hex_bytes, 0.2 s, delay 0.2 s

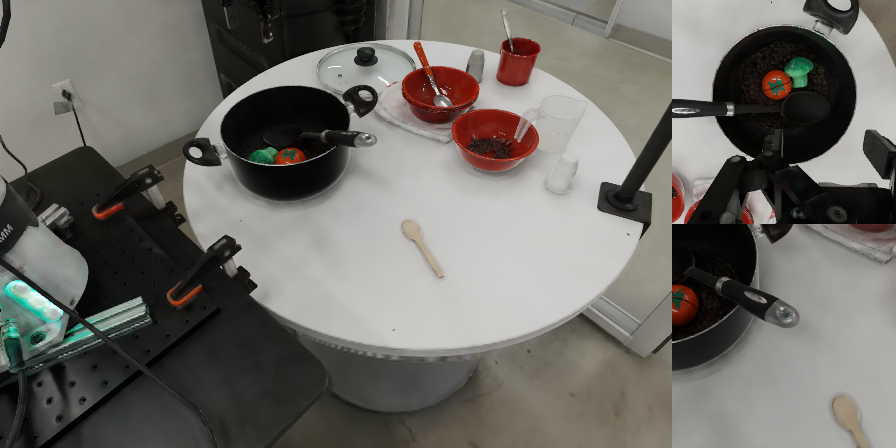R -150 337 706, -4 100 1, -79 -4 61, 70. Camera 617, -3 75 66, 100 4 0

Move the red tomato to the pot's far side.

7FF79A8DE8168077F1347
